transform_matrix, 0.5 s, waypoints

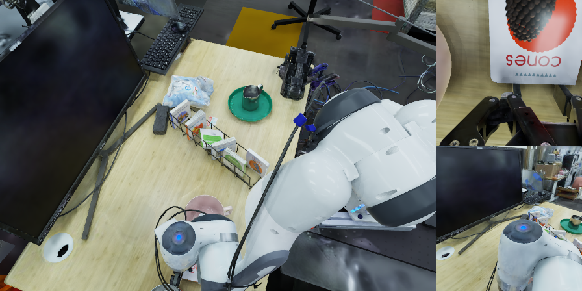R 476 381 12, 9 2 -100, -11 99 1, 44. Camera 319 494 972, 17 -49 -85, -95 -32 0
matrix: -0.990 -0.110 0.087 0.476 -0.109 0.994 0.019 0.381 -0.089 0.009 -0.996 0.012; gripper: 0.044

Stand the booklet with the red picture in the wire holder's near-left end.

matrix: -0.950 -0.306 0.058 0.430 -0.305 0.952 0.015 0.374 -0.059 -0.004 -0.998 0.015
